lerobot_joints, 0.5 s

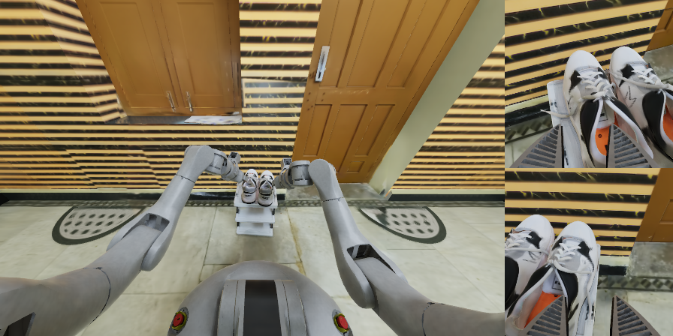R joints -27 -4 -10 -106 53 -79 -50, 670 -120 467, 70 5 -71, 6 -100 0, 50. L joints 16 15 19 -95 -47 79 23, 701 90 472, 64 -22 -74, -32 -95 1, 51. Base. Camera 36 25 984, 84 1 -55, 1 -100 0
{"right_j1.pos": -27.2, "right_j2.pos": -4.1, "right_j3.pos": -10.5, "right_j4.pos": -105.7, "right_j5.pos": 52.7, "right_j6.pos": -78.9, "right_j7.pos": -49.6, "right_grip.pos": 42, "left_j1.pos": 15.6, "left_j2.pos": 15.0, "left_j3.pos": 18.9, "left_j4.pos": -95.3, "left_j5.pos": -47.2, "left_j6.pos": 78.9, "left_j7.pos": 22.8, "left_grip.pos": 43, "forward.pos": 0.0, "left.pos": 0.0, "turn_left.pos": 0.0}

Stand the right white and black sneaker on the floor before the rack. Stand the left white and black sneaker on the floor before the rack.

{"right_j1.pos": -21.5, "right_j2.pos": 3.2, "right_j3.pos": -10.9, "right_j4.pos": -97.0, "right_j5.pos": 55.4, "right_j6.pos": -78.2, "right_j7.pos": -60.4, "right_grip.pos": 42, "left_j1.pos": 13.3, "left_j2.pos": 13.1, "left_j3.pos": 19.5, "left_j4.pos": -92.3, "left_j5.pos": -47.9, "left_j6.pos": 79.0, "left_j7.pos": 25.3, "left_grip.pos": 42, "forward.pos": 0.1, "left.pos": 0.1, "turn_left.pos": 0.0}
